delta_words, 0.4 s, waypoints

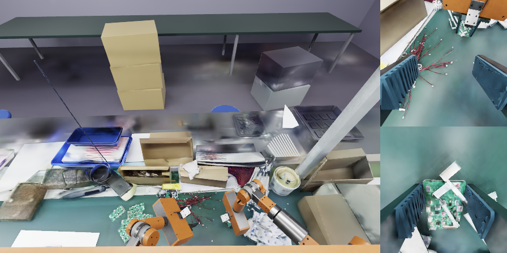R 190 941 270, 0 100 0, -25 0 97, 44. L -1 805 246, 57 75 34, 51 0 -86, 61. Base. Camera 954, 0 73 69, 100 0 0

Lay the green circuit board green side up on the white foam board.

R left 2 up 9 near 2 tipaway 0 close 44 L right 0 open 1 B500500500
